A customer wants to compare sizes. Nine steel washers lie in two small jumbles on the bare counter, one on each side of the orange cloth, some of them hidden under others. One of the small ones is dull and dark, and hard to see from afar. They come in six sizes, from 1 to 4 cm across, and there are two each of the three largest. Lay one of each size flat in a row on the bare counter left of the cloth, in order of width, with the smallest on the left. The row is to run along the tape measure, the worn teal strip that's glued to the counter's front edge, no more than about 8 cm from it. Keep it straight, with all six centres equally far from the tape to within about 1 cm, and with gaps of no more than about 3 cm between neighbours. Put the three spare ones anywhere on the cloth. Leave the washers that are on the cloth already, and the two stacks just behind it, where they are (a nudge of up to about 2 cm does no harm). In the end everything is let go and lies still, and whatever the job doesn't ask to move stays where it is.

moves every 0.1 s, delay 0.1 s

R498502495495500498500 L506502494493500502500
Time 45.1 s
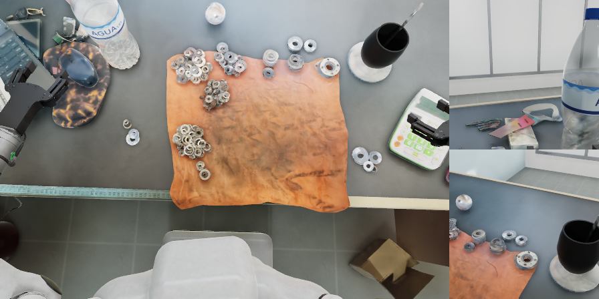C578 R599644300467557575591497542062e612633205 L416645320523526594597500476062e412660211

R496505490490501496500 L512504489485500503500
R495505489488501493500 L516502487483501507500
R496505489488500493500 L514502487484501508500
R496504489488500493500 L514502487484502507500
R495505488488500494500 L513502487484502507500
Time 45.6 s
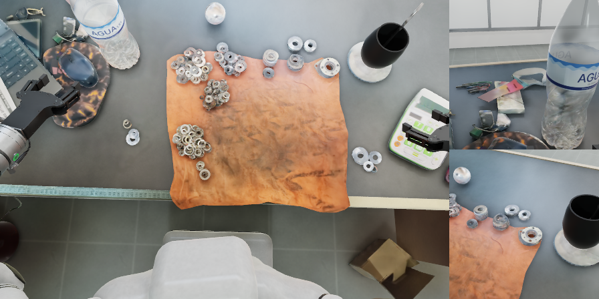C578 R597646295473572564592499540062e616625206 L423648314521551583597497477062e400651219

R495504489489499494500 L514501487484502507500
R495504489488500494500 L514501487483501507500
R495503489488501494500 L513500488484501507500
R495503489489500493500 L513499489484502506500
R495504489489500493500 L513499488484501505500e493448526
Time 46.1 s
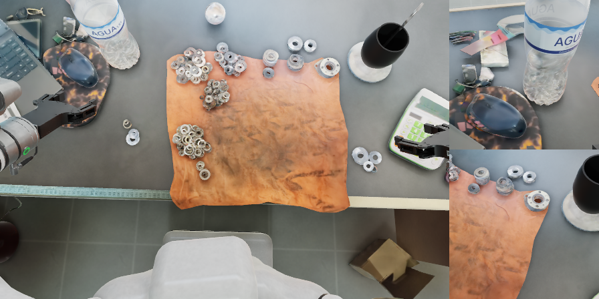C578 R594649289480587546592500539062e619612212 L430651306516576563597499477062e390629237

R495504489488500494500 L513499488484501505500e496447521
R496503489488500494500 L511498489484501506500
R496502489489500494500 L513499489484500505500
R495502490489500494500 L515499489484500504500e514463523
R495502490489500495500 L516500488484501503500e515464519
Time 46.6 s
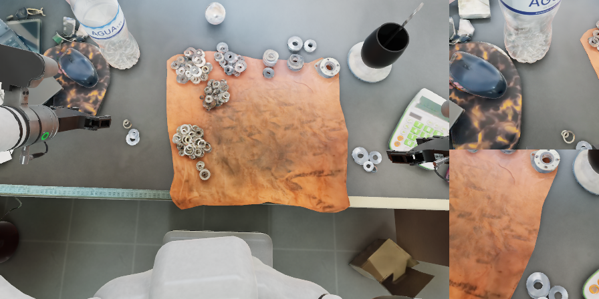C578 R592652283489596525593500537062e619600220 L437653298509593535597500476062e393609251

R497499496494500497500 L509496496492500502500
R497499496495500497500e496483507 L509497496493500502500
R497502493493501497500e494481509 L508501492489500502500e512480510
R497500495493501497500 L511501492489500502500e512479509
R498499499496500498500 L506497499496499501500
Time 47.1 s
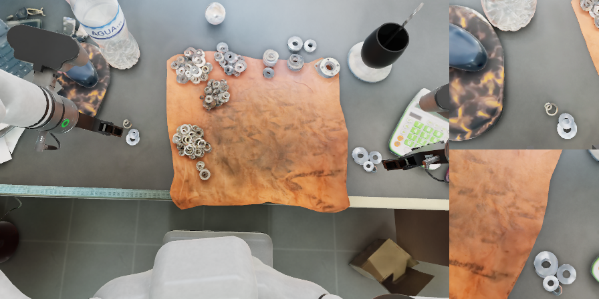C578 R590654279495599511593501536062e617592226 L442654293504599514597500475062e399598258

R498499499498500498500 L506498499497500500500
R498501496497500498500 L505500496495500501500
R498501496496500498500 L506501495494500501500e508485503
R498501497496500499500e495489505 L507501495494500501500e507483502
R497501497496500499500e495488504 L506498498495499501500
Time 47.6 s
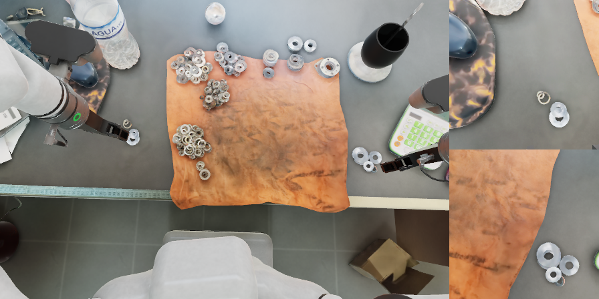C578 R589654277498600504593500536062e615590231 L444655290501600505597500476062e403593260

R498499498497500498500 L506499497495500501500
L504500498497501500500
L502500499e501494499
Le499494498
L500498501
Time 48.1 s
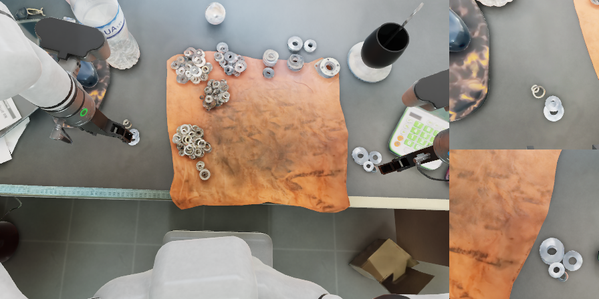C578 R589654276500600500593500536062e614587232 L446655289500600499597500476062e406590261

hold
hold
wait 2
R499504500500508500477 L501503501500495500466
R498507501500516500477 L503506501500491500466
R497509501500518500485 L504508501500490500478
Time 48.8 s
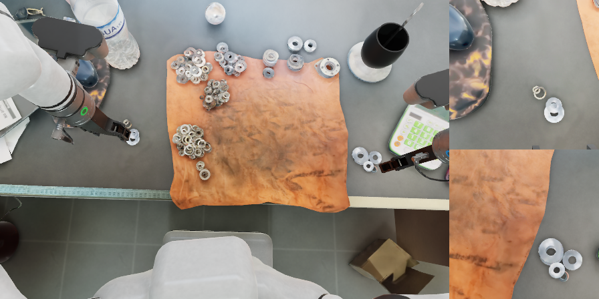C578 R588656276500600500597500524041e614587233 L447655290500600500598500482033e406589261

R496509502500518500500 L503508501500490500495
R496508502500517500500 L503508502500490500500e501496499
R496508502501517500500 L503508502500490500500e501495499
R496508502501517500500 L504506502500490500500
R497509501500518500500 L503507501500490500500
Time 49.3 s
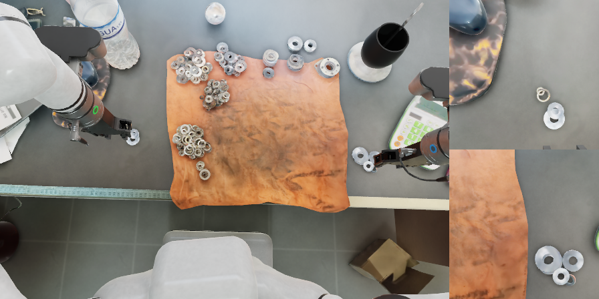C578 R586660277500600500600500493039e614588233 L448659290500600500600500500029e406589261

R497509501500518500500 L504508502500490500500
R496508502500517500500 L503508502500490500500
R496508502500517500500 L504508501500489500500
R496508502501517500500 L504508501500490500500
R496509502501517500500 L503508501500490500500
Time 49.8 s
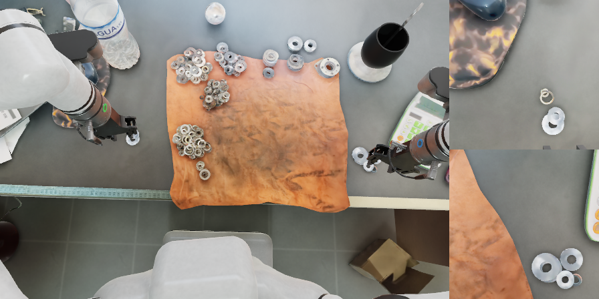C578 R585664277500600500591500459039e613589234 L450662291500600500598500520029e407590262

R497509501500517500500 L503508501500490500500
R497509501500518500500 L503508501500490500500
R496508502501518500500 L503509501499490500500
R496507502500515500500 L503508501499491500500
R496507502500513500500 L503507501500491500500
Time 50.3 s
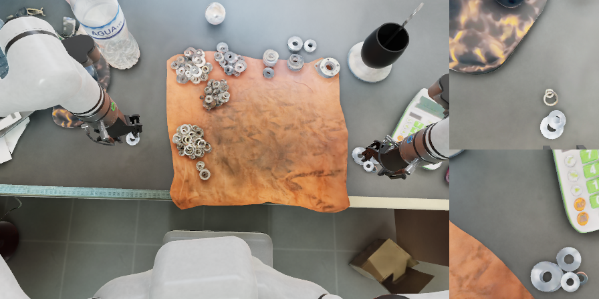C578 R583668277500600500572500430039e613590235 L451666292500600500593500538029e408591263

R497505502501511500500 L503505501500493500500
R497505501500511500500 L502506501500494500500
R498506501500513500500 L502506501500493500500
R497505502501511500500 L502505501500494500500
R498503501501504500500 L502503500500497500500
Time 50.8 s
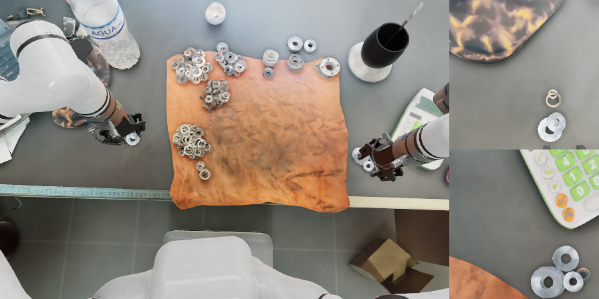C578 R582671278500600500553500415039e613591236 L452668292500600500587500550029e409592264

L501502500
hold
hold
R511505507 L493508510
R519508513 L487514518
R515507510 L489511514
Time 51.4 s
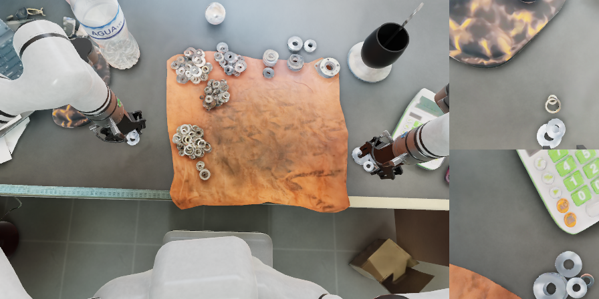C578 R584673280500600501553501415039e613591236 L451671295500600500586500550029e409594264

R510506507 L493509510
R510506507 L493510511
R511506506 L492510511
R508505505 L494508508
R506504503 L496506506
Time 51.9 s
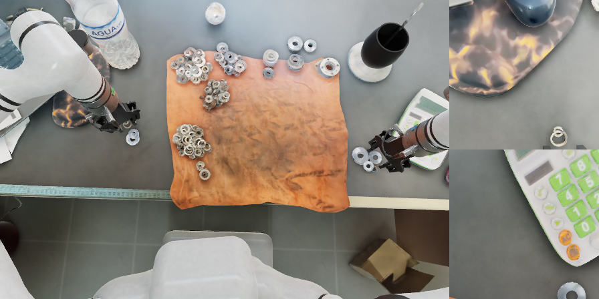C578 R590676284500600501552501415039e614594236 L447675301500600500586500551029e409597265

R503504502 L497506504
R502505501 L498507502
R502505501 L499507501
R501506500 L499507501
R500507500 L500507500
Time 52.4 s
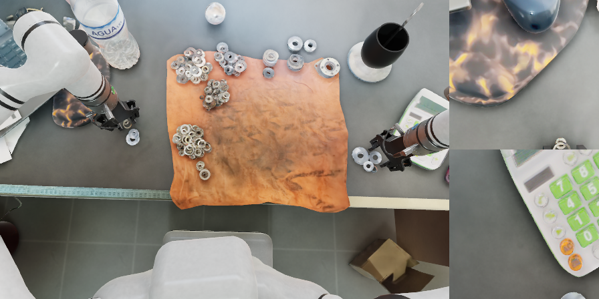C578 R592678284500600501552501414039e614595237 L446678303500600500586500551029e409598265

R500506500 L499507500
R500503500 L500504500
L500502499
hold
hold
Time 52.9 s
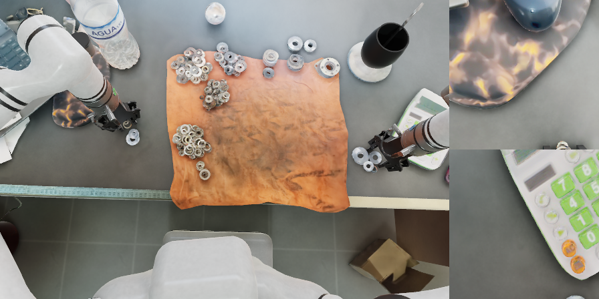C578 R592680284500600501552501414039e614596237 L446680303500600500586500551029e409599265

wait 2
R500501500 L500502500
R500502500 L500503500
L499503500
L499502500
L499502500
L499502500
L499502500
L499502500
L499502500
L499502500
L499502500
L499502500
L499502500
L499502500
L499502500
R500502500 L499502500
R500502500 L499502500
R500502500 L499502500
R500502500 L499502500
R500502500 L499502500
R500502500 L499502500
R500502500 L499502500
R500502500 L499502500
R500502500 L499502500
R500502500 L499502500
R500502500 L499502500
R500502500 L499502500
R500502500 L499502500
R500502500 L499502500
R500502500 L499502500
R500501500 L499502500
L499501500
R500501500499500500493 L499502500500500500493
R500502500499500500493 L499503500500500500493
R499502500500500500495 L499503500500500500495
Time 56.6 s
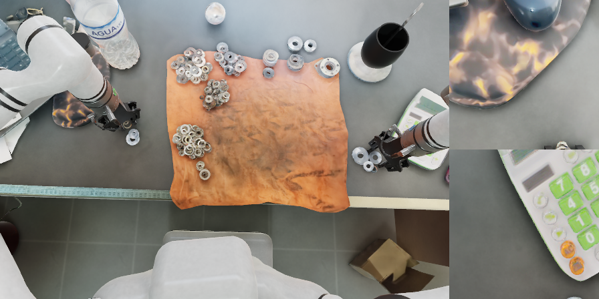C578 R592680284500600500551500414035e614597237 L446680303500600500586499551024e409599265

L500502499
R500501500500500500490 L500502499499500500492
R500501500500500500490 L500502499499500500492
R500501499500500500494 L500502499499500500495
R500501499500500500494
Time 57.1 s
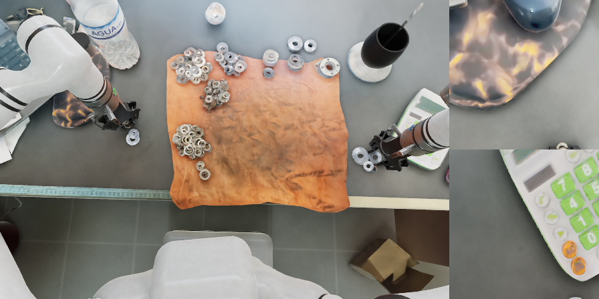C578 R592680285500600500551500414029e614597237 L446680303501600500586499551017e409600265

R500501499500500500494
R500501499500500500504
R500498500 L499498499500500501507
R500495500 L499495499
R500486499 L499486499
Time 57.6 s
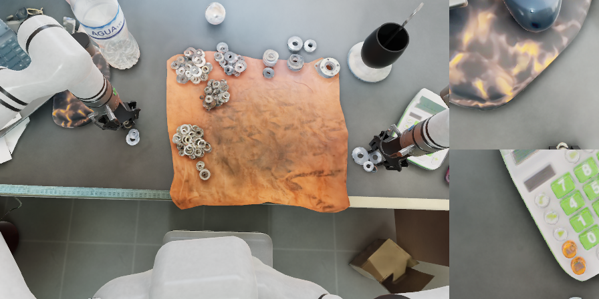C578 R592680284500600500551500414029e614596237 L446680303500600500586500551017e409599265

R500477501 L501477500
R501483502 L501483502
R501493502 L500493501
hold
hold
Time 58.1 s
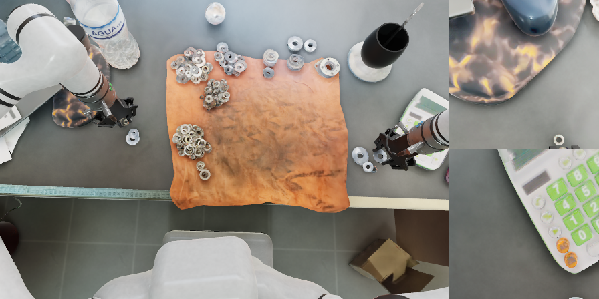C578 R592674284500600500551500414029e613594238 L446675303500600500586500551017e409596265

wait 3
R490500508500492500506 L496500490
R481500516500484500500 L491500480
R475501520500480501500 L487501475
R476502519500480500500 L486502476
R476502519500481500500 L486502476
R475501519500481500500 L486501475
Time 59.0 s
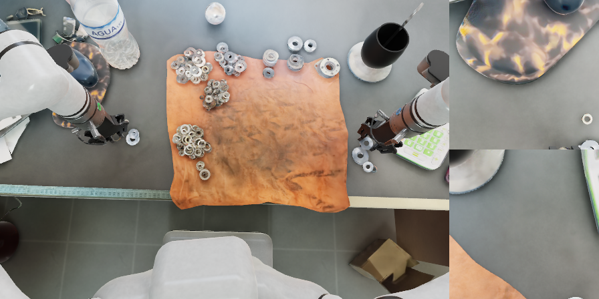C578 R583674293500600500574500433029e609596247 L441675292500600500586500551017e401595259

R475501520500481500500 L486501475
R475502519499481500500 L486502475
R476502518499481500500 L487502477
R478501516500483500500 L489502480
R485501511500489500500 L492502487
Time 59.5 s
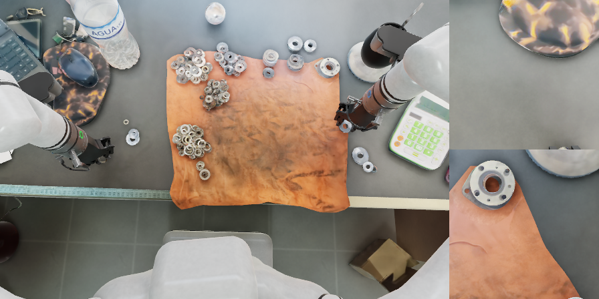C578 R572674303500600500593500463029e600599258 L435675280500600500586500551017e393594250

R488503509500491500500 L495504490e494504492
R490504508500491500500 L496505492e494506493
R490504508500492500500 L496505492
R493503506500494500500 L497504495
R496505503 L498504498
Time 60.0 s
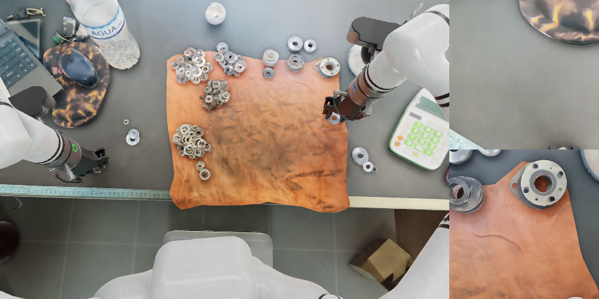C578 R567675307500600500598500479029e595600263 L433677276500600500586500551017e390595246

R498508501 L499505500
R499509500 L500506500
R500509499 L500506499
R500509500 L500506499
R500507500 L500505500
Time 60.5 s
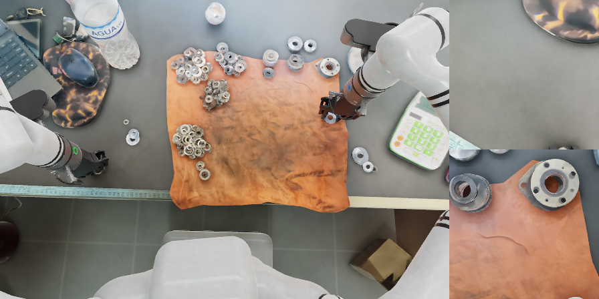C578 R566678308500600500598500480029e594602264 L432679275500600500586500551017e389596245

R500504499500501500514 L501503500500500499514
R501502499500501500506 L501501500500500499507
hold
hold
hold
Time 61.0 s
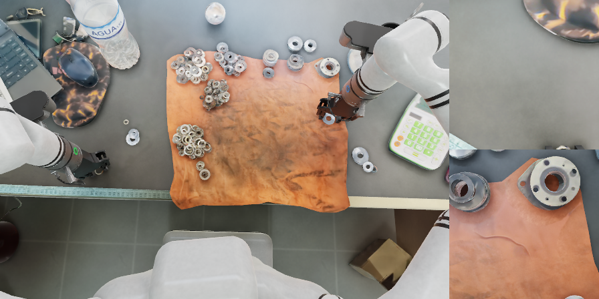C578 R566679308500600500598500480036e594602263 L432680275500600500586500551025e389596245

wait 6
R502490498500498500500 L501493501500500500509
R504479495500497500500 L503485502500500500508
R510481487500490500500 L506483508500500501506
R516490479500484500500 L508486512
R522497473499483499500 L514491514
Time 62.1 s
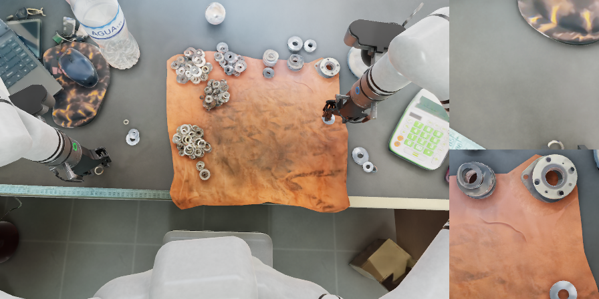C578 R568674304499600501600501491036e597599260 L434676277500600499586501551032e391594247

R523498472500483499500 L516494515
R522497473500483500500 L518495517
R522497473500483500500 L517495518
R522497473500483500500 L518495518
R522498473499483500500 L518495517
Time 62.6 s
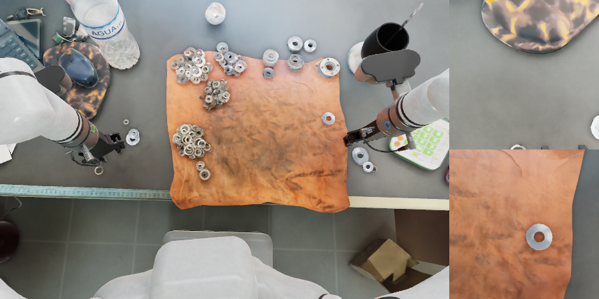C578 R579672289500600501596500528036e609596246 L442673285500600499586501552032e399595256

R521498475499485500500 L517495515
R517498479500488500500 L514496513
R514499483500491499500 L511497511
R508500490500495499500 L506498507
R506499492500496500500 L505498506
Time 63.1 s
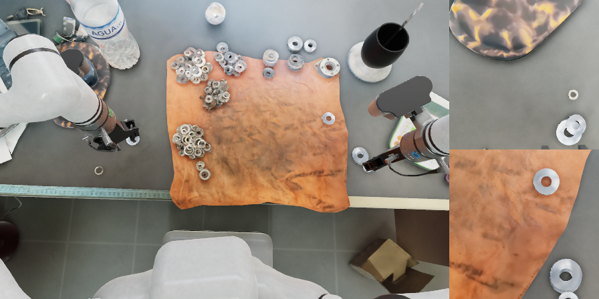C578 R586671280500600500588500547036e614594235 L448672290500600499586500551032e405595262

R506499492500494501500e504502490 L505498506
R507499491500495500500e504503491 L505497506
R505500492499496500500 L504498505
R504500493499496500500 L503498504
R504499494500496500500 L504498504
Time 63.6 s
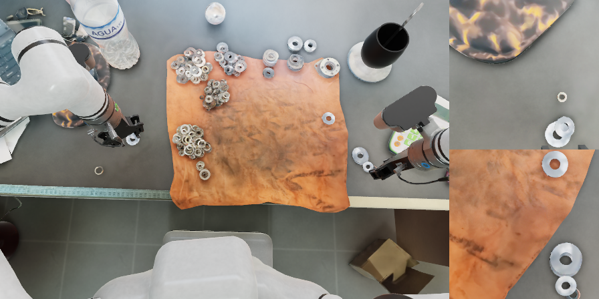C578 R589671276500600500584500554036e616594231 L451671292500600499586500551032e407595264

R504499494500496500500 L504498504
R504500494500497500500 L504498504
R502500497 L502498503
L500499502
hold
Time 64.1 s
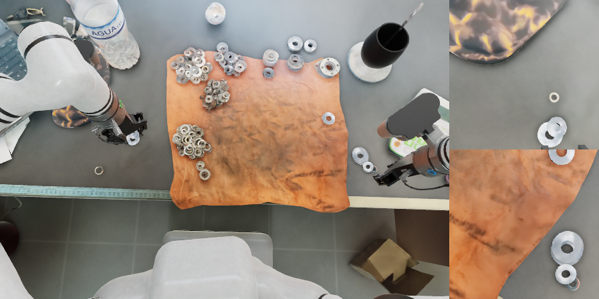C578 R591671273500600500581500558036e617594228 L452671293500600499586500551032e409595265

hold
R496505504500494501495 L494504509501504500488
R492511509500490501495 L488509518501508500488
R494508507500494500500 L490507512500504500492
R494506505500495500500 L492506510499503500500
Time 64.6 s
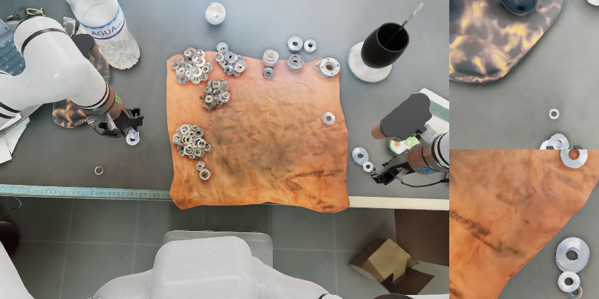C578 R589673275500600500576500565031e616596230 L450673297500600500589500545022e409596265

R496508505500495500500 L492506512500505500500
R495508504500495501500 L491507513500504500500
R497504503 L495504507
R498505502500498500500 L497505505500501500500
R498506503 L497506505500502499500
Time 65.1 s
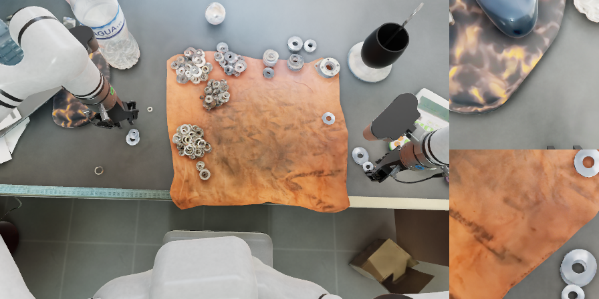C578 R588676277500600500572500570031e616598232 L446676302500600500592500538021e409598265

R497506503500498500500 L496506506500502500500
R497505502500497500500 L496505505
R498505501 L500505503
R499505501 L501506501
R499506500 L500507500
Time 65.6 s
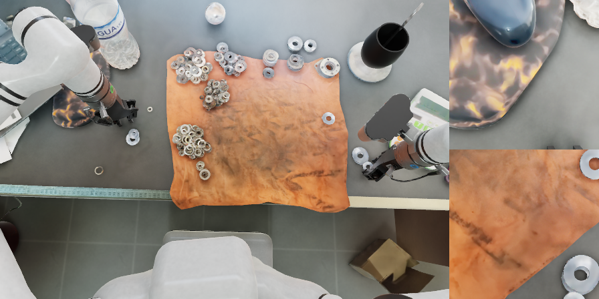C578 R587679278500600500570500572031e616600233 L445679304500600500593500536021e410599266

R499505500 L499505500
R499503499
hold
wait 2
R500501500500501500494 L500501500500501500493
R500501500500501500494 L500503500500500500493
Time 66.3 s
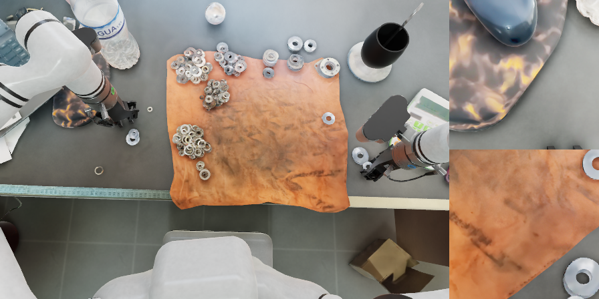C578 R587680278500600500569500572030e616601233 L445680304500600500593500536020e410600266

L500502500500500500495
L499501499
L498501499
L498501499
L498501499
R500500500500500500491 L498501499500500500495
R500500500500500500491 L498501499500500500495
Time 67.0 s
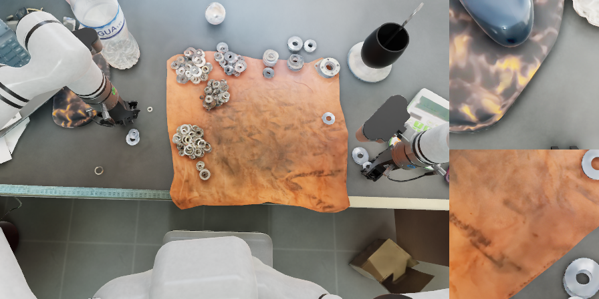C578 R587680278500600500570500572024e616601233 L446680304501600500593499536013e409601266

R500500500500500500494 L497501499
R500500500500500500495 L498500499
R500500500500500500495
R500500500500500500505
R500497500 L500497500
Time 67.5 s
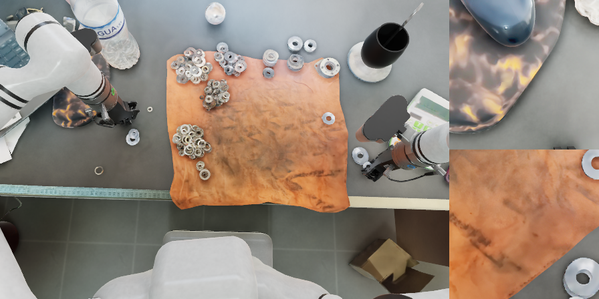C578 R587680278500600500570500572022e616600233 L445681304500600500593500536008e409600265

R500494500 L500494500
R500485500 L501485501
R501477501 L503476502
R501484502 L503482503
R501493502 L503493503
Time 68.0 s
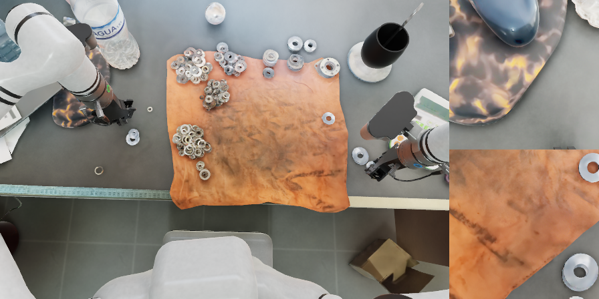C578 R587674278500600500570500571022e616598233 L444675304499600500593501536008e409598265

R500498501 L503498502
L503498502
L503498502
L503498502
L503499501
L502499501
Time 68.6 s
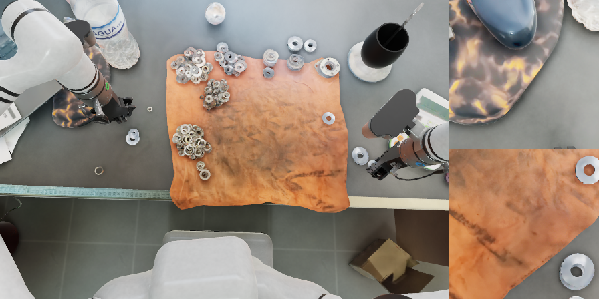C578 R587674278500600500570500572022e615597234 L445675304500600500593500536008e409597265

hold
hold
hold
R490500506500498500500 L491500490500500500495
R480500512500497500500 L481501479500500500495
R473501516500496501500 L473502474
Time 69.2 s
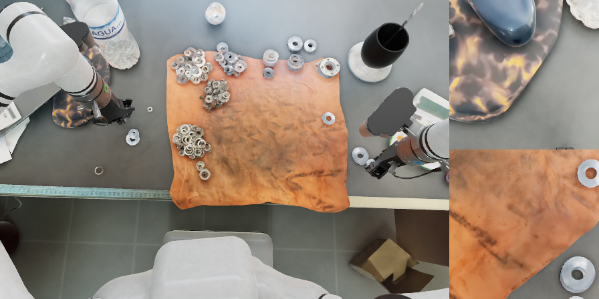C578 R585674279501600500569500572022e614598236 L443674302501600500594499535002e407597263

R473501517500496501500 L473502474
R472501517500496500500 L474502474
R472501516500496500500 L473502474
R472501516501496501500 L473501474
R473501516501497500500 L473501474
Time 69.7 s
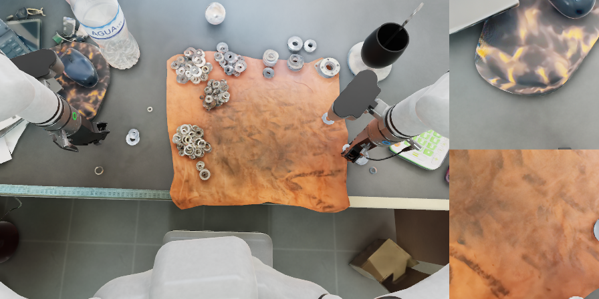C578 R572674288500600500564500577022e607600250 L431675289501600500594499535000e394596252

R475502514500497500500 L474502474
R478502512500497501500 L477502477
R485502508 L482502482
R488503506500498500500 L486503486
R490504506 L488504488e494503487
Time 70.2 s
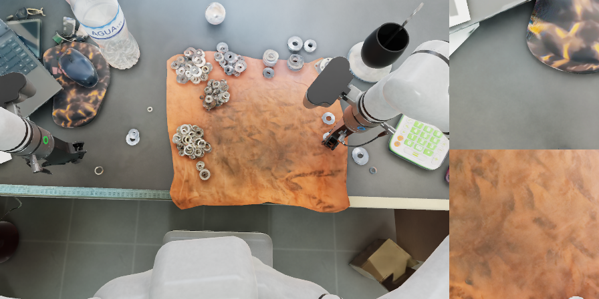C578 R563675294500600500561500579022e601602258 L421675280500600500594499535000e386593239

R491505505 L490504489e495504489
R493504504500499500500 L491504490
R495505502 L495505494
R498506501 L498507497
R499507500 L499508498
